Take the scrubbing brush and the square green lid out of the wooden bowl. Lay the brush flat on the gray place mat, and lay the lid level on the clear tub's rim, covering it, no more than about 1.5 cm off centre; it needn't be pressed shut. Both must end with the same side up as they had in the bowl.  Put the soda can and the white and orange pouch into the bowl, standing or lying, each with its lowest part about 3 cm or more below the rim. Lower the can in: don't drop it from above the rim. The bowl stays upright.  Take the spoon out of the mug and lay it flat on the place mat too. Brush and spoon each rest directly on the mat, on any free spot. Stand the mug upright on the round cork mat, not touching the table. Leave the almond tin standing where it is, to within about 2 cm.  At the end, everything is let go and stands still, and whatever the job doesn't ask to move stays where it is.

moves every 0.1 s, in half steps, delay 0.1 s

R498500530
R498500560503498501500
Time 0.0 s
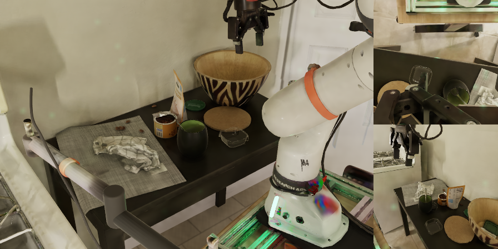C531 R543619540511598486431497428089e598553450

R495500616503498503500
R496498663506496504500
R497510694505496502500
R496520709504494501500
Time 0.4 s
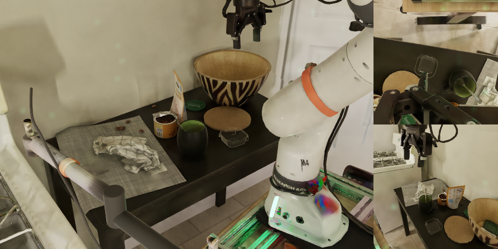C531 R542620554507599488431496428089e594550457

R493546708504494499500
R491566703504494499500
R490590688504494499500
R486608675503494501500
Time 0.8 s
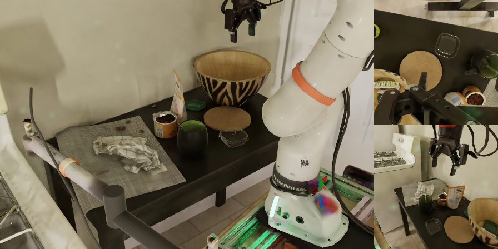C531 R542629585506600492432498426089e580544478

R484620665503494501500
R485626660503494503500
R487628660503494503500
R489630659505496502500
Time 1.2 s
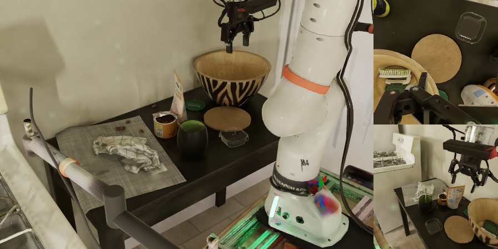C531 R541646603505600493434498425089e567546496

R492632662505496502500
R492634664505496502500
R493634666505494502500
R491636667506494504500
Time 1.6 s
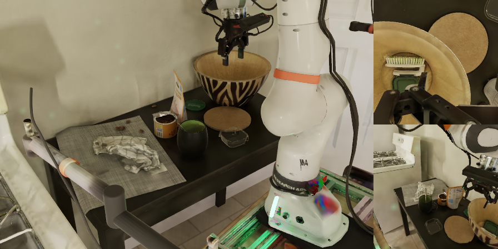C531 R540668625503600495435498424089e553557518

R487636668506494504500
R486638669506494504500
R486628658506494506500
R484618648506494506500
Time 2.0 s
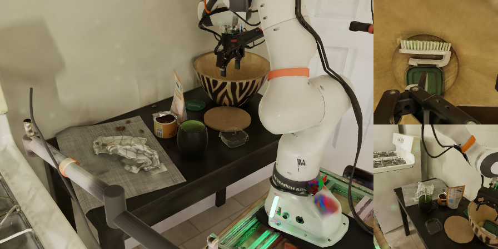C531 R540686643503600496436499423089e547572535

R485592624506496506500
R486568603506496506500
R486536573504496505500
R485514548502498506500
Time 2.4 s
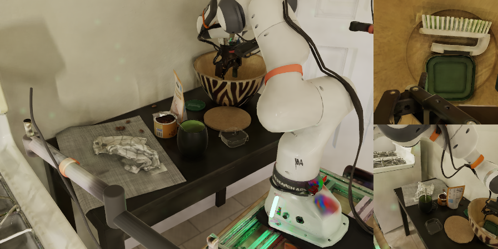C531 R540702659503600499437501423089e546589548

R487498528502498506500
R487492517500498506500
R489490510500498506500
R490492508498500507500
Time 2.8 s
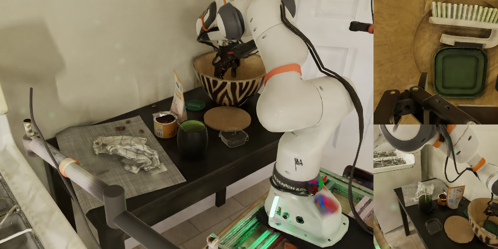C531 R539702662502600500437502422089e547594550

R494496506
R498498505
hold
hold
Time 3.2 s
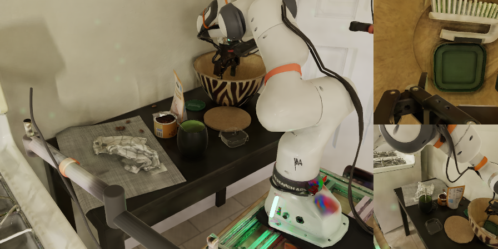C531 R538701663500600500437500422089e547594550

hold
hold
hold
hold
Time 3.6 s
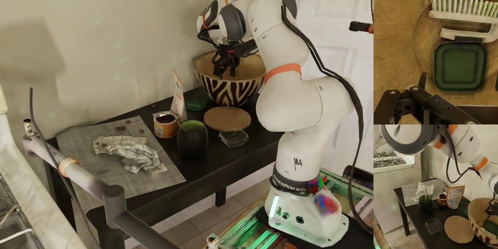C531 R538702663499600499437499422089e547595551

hold
R495520498501498497500
R489542498
R487556498
R488564502502496499500
R492556507
R496546512
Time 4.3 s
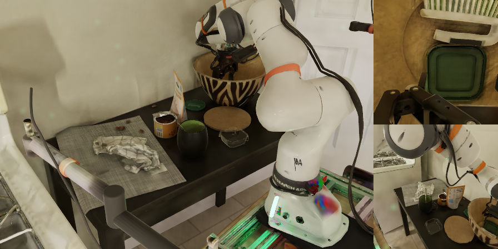C531 R536709661500600497438498421089e547598552

R496536514506500500500
R499530515506500500500
R499526515506500500500
R499524515
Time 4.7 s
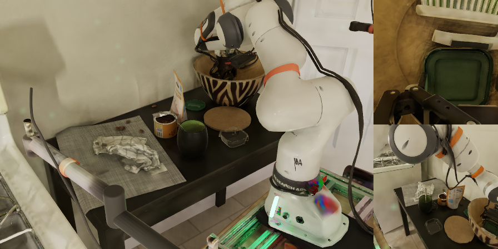C531 R536715661500600497439498421089e546601553

R498518513
R500518513
R500518511
R500518511
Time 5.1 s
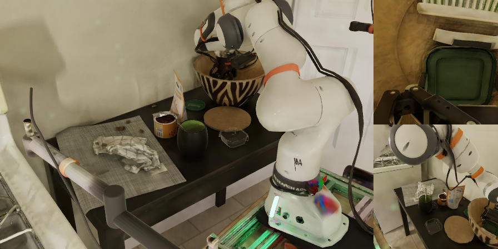C531 R536715661500600498439498421089e546602553

R500518511
R500518511
R501518508
R500516506
R500516506
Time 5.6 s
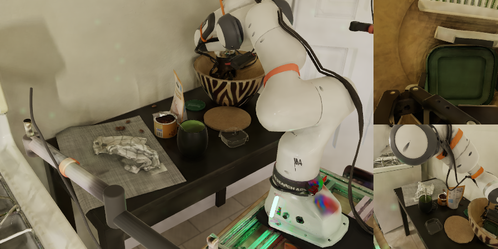C531 R535716662500600499439499421089e546602553

R501506502
R502506499
R501506497
R501506497
R501506497
R501506497
R501506497
R501506497
R501506497
R501506497
R501506497500500500472
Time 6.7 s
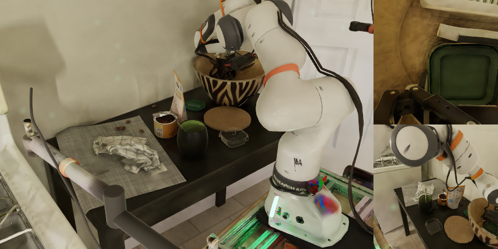C531 R535716663500600500439500421089e546603553

R501504497500500500472
R501506496500500500473
R502510493497500499477
R499482496497500499477
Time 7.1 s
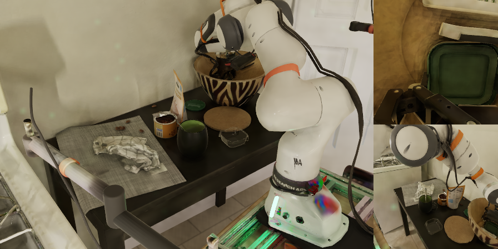C531 R535716663500600501439500421084e547603553

R494454500497500499477
R495402498
R494350496
R503304478
R514280457
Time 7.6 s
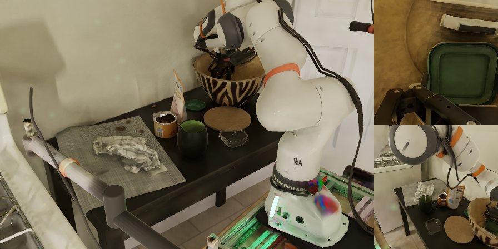C531 R533705666498600502439500421084e547598551

R525292440494502496490
R529316426494502494490
R528358424493502492490
R525392427493502492490
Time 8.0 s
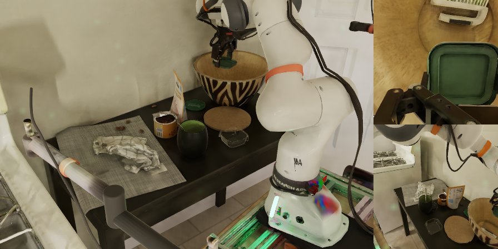C531 R534681664496600503439500420084e549586547

R522430437493502492490
R519456446493502492490
R520468455495502491490
R519472459495502491490
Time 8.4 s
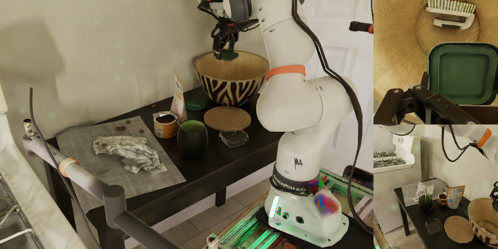C531 R535674660496600502440499420084e550579543

R519470464495502491490
R518468466497502491490
R513468470497504492490
R507474476
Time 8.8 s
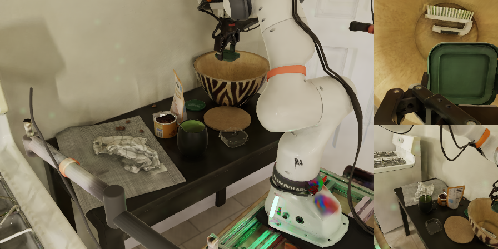C531 R537672658500600501439500420084e549577541

R503484484
R504494492
R503504501
R502506506
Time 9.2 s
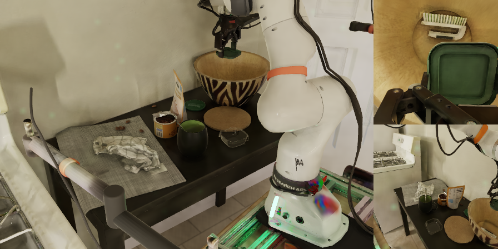C531 R537670655500600500438500421084e549574539

R498506507
R499504509
R497504510
R497504510
R497504510
R497504510
R497502510
R497502510
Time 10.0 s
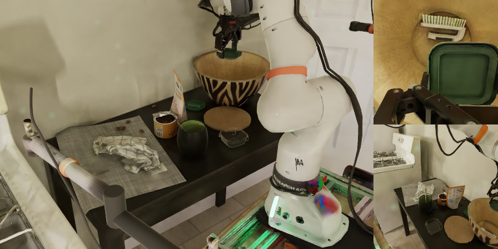C531 R538670655500600499438500421084e549574539

R499500509
R498500507
R499500504
hold
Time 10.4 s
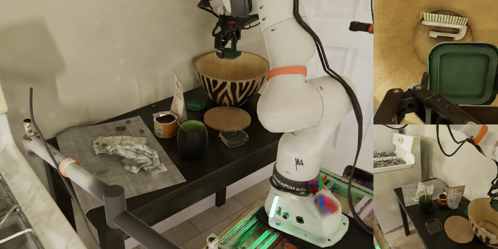C531 R537670656501600500438500421084e549575539

hold
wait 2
R500500470499504503490
R498500441499508503490
R494500388501516502490
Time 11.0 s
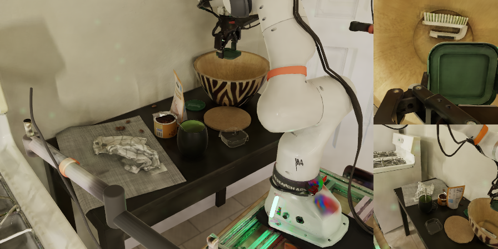C531 R537671655501600500438500422084e549574538

R489494336501522502490
R487488295500526500490
R487484267499528503490
R491490255499530504490
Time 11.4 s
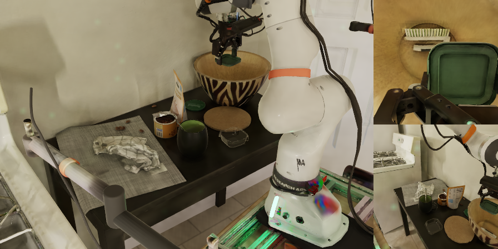C531 R535672637502600500428502431084e550563526

R495498252499530504490
R497518257499528504490
R497536263500528506490
R498554291500524506490
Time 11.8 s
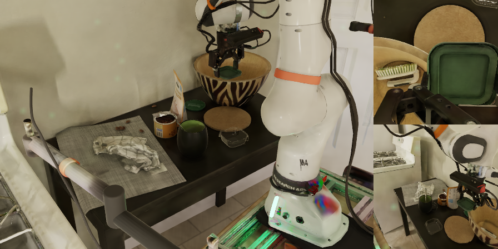C531 R533673612503600500419502442084e556551510

R498566316502520506490
R498560356502514506490
R497550389502510506490
R497528427501506504490
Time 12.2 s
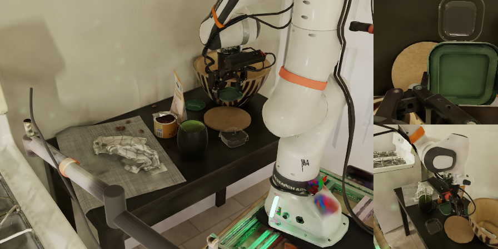C531 R533683589502600500413501451084e562546500

R498510452
R498498469
R497494473
R498494475
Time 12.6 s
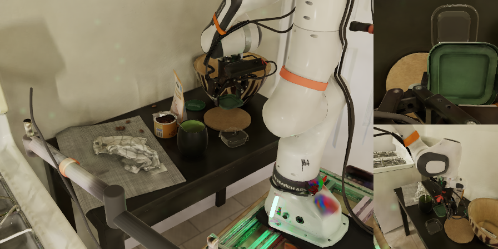C531 R533685585501600500412501453084e563546498

R497496473
R498498475
R498498484
R501498491
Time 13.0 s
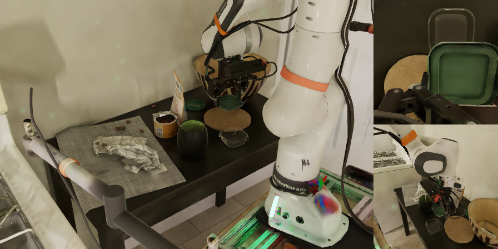C531 R533685582501600500412501452084e564545497

hold
hold
R502502506
R504502505
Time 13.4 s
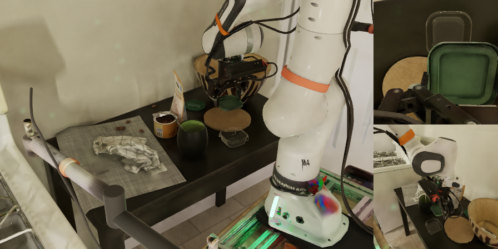C531 R533685581500600500412500452084e565545496

R504502505
R501502504
R501502504
R499502503
R499502503
R499502503
R505524496
R512546487500498500490
R521582476
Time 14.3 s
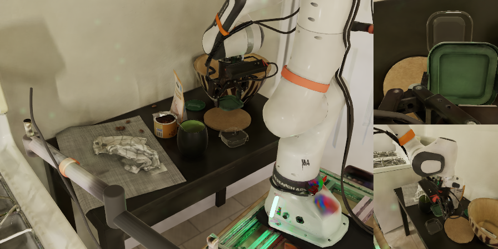C531 R533685581500600501412500452084e565545496

R528610465498494501490
R524614466498494501490
R518608474
R510586486
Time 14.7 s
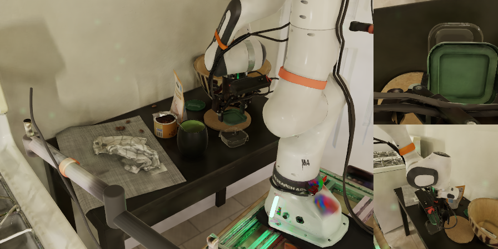C531 R537700577501600501413501451084e559548503

R502566493
R499548496
R498534501
R499520504
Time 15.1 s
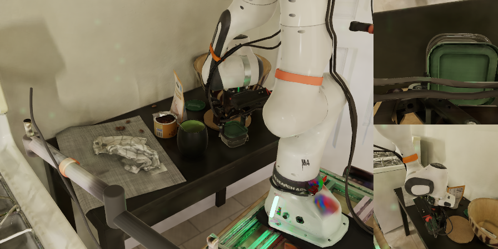C531 R538709575502600501413502450084e553551509

R500512506
R499508504
R499506504
R499506503498500505514
